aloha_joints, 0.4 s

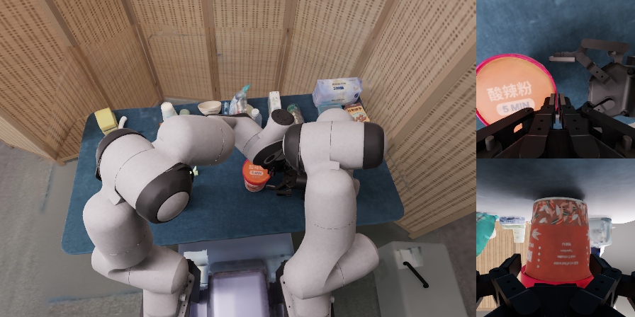R joints 21 30 -37 -150 93 84 -39, 377 -131 90, 25 95 -19, -97 26 0, 85. L joints -15 12 -31 -129 7 137 -80, 371 -133 145, -4 0 -100, -26 -96 0, 4. Camera -119 -16 1117, 49 1 -87, 1 -100 -1
[-0.255, 0.210, -0.538, -2.243, 0.125, 2.391, -1.399, 0.05, 0.371, 0.516, -0.649, -2.623, 1.629, 1.460, -0.678, 1.00]

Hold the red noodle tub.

[-0.270, 0.216, -0.524, -2.265, 0.172, 2.447, -1.446, 0.00, 0.371, 0.517, -0.643, -2.622, 1.631, 1.467, -0.671, 1.00]
